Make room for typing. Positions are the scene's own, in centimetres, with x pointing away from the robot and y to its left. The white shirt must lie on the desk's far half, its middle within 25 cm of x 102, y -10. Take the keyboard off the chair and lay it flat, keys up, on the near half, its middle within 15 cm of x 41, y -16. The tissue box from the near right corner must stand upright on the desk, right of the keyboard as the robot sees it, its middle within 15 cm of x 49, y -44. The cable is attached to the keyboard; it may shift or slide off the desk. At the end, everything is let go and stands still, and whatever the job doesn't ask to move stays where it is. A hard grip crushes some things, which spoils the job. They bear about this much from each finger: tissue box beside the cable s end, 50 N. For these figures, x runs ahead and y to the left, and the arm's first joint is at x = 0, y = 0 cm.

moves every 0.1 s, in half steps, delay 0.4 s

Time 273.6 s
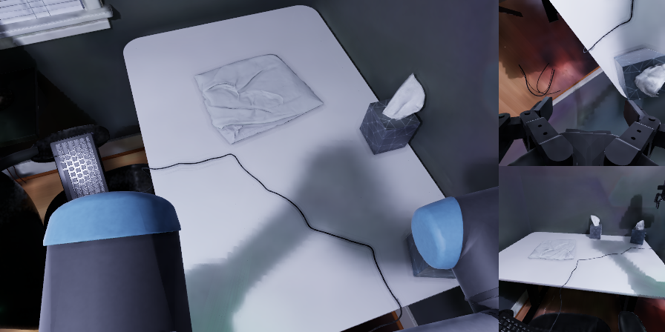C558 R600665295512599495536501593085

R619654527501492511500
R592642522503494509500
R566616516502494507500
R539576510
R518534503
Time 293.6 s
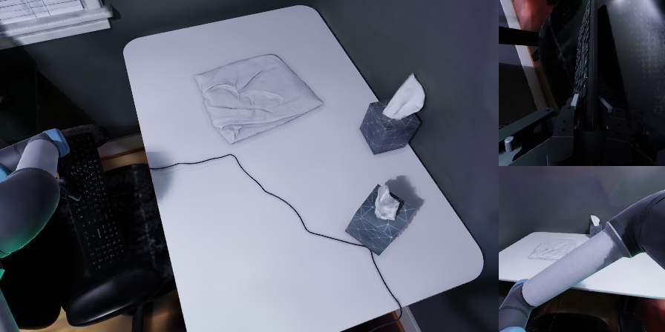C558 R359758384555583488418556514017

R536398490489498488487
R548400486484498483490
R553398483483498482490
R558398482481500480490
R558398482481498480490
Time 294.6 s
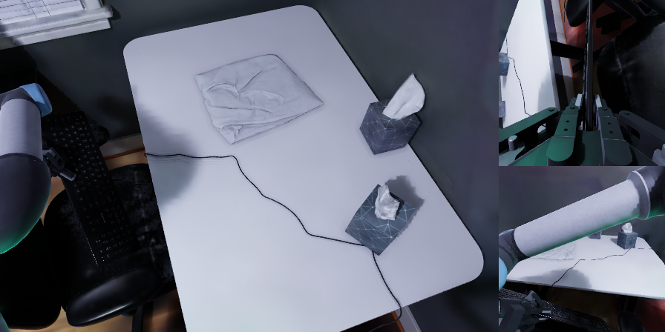C558 R376715378571565474432573499013

R558398480482498478490
R558398482482498478490
R558398480479500479490
R537434488490500486490
R516468497495500494490
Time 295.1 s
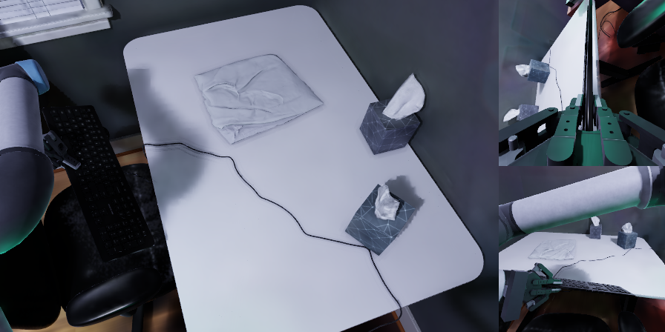C558 R389693373581547465446583485013

R501494503
R500496500
hold
hold
hold
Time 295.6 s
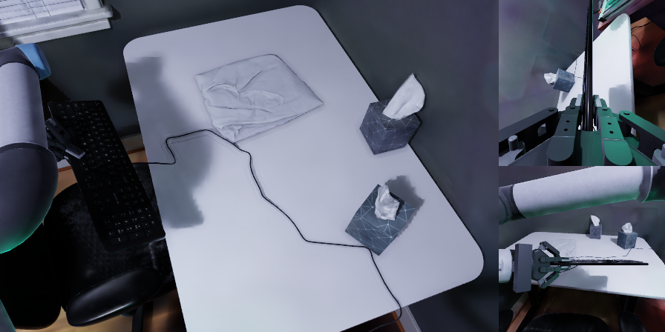C558 R397681371585536462454586478013

hold
hold
hold
R511504504
R543522509500502500490
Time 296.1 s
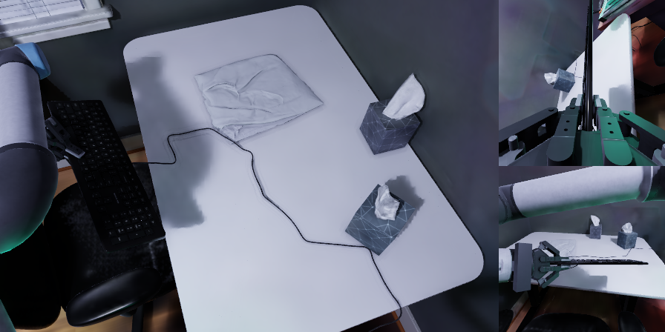C558 R397681371585536462454586478013

R589546517500506500490
R635570517501510498490
R672586507501512498490
R696594488501512498490
R708594464499512497490
R705590440499514497490
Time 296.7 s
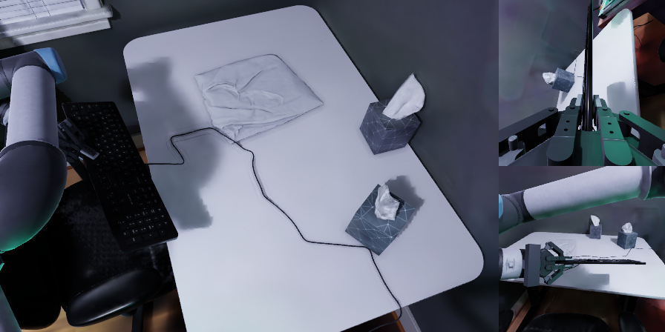C558 R410688373584535459454586479013

R693582419499514497490
R669570406499514497490
R638556407499510496490
R600540420499508497490
R560524447
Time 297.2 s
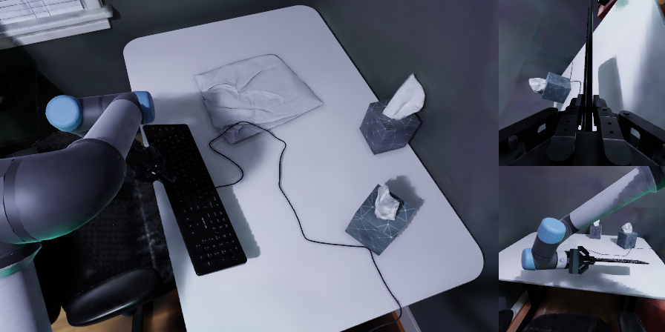C558 R456709364580533450454587484013

R526510477
R508502496
hold
hold
hold
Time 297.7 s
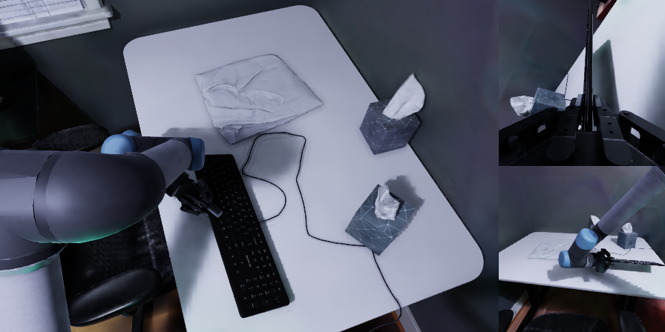C558 R477718348578531446455588486013

hold
R500502500
R500504500
R500506500
R500508500
R501510498
R501510498
R501510498
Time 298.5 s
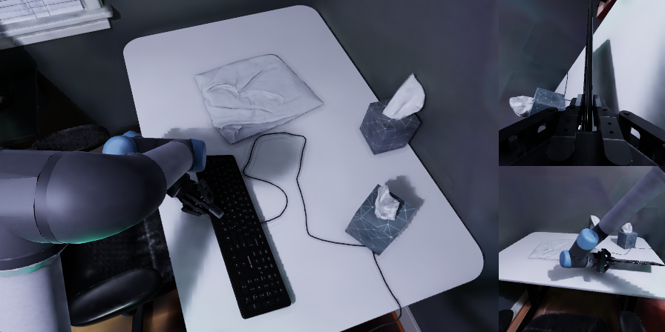C558 R477718348578532446455588486013

R501510498
R501510498
R499510497
R499512497
R499512497
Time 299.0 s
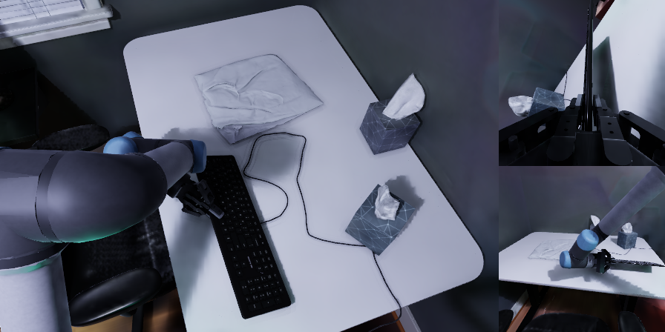C558 R477719348578532446455588486013

R499512497
R499510497
R499512497
R499510497
R499512497
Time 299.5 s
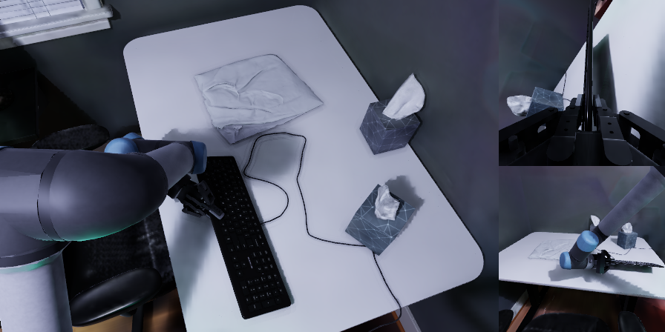C558 R477720348578532446455588486013

R499510497
R499512497
R499512497
R500500500
R500500500
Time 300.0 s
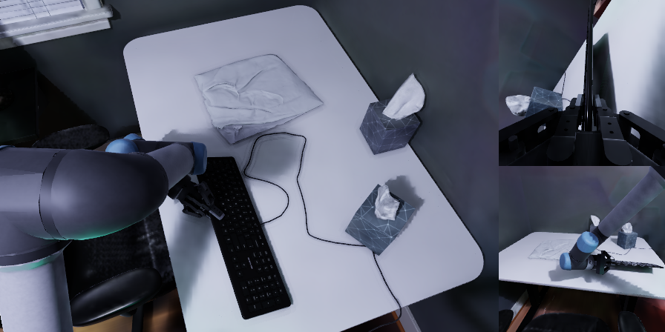C558 R477721349578532446455588486013

hold
R501506498
R499508497500500500540
R497510497500500500540
R495514496500500500540
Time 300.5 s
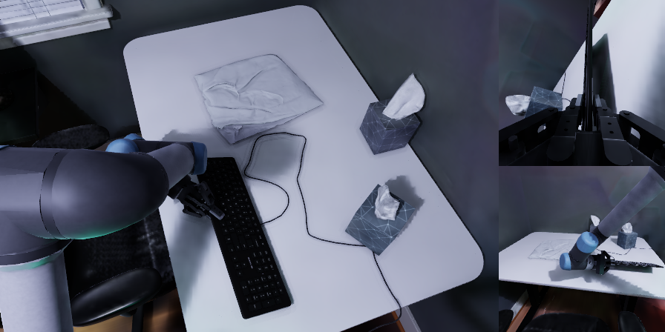C558 R477721349578532446455588486013

R495514496500500500540
R493516496498500499540
R494516494498500499537
R482514490498500499525
R474510488500500500513
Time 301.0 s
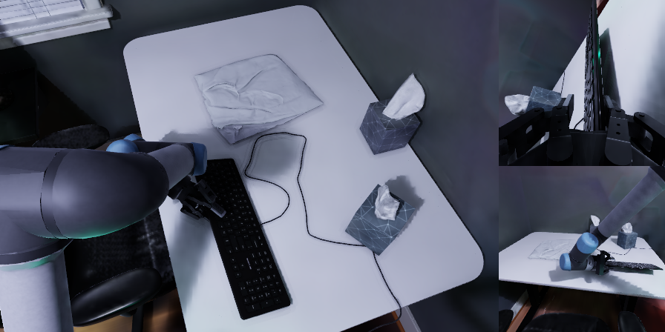C558 R477722349578532446455588487048

R465508485
R474506488
R473504487
R473504487
R465502485
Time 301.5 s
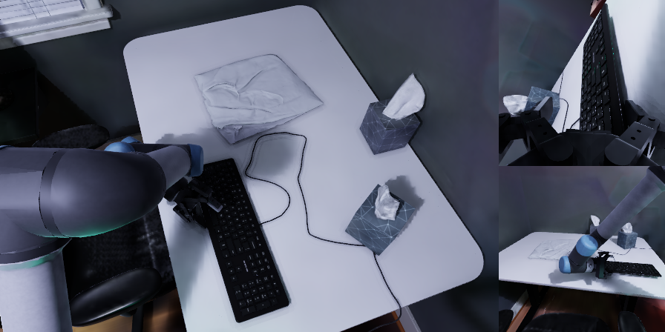C558 R473724348578532446455588487085

R474502490
R467474486
R459450483
R453414481
R460400486
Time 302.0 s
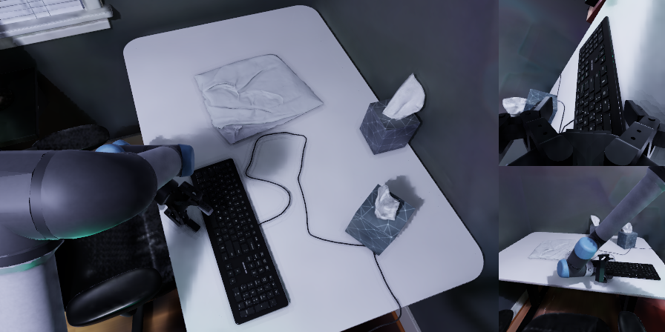C558 R467724346578532446455588486085

R466388487
R468390488
R480430492
R489472496
R496502499
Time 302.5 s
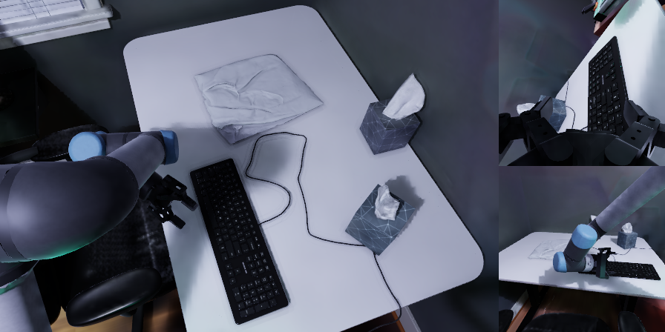C558 R459705343578532446455588486085

R496502499
R498504499
R498504499
hold
hold
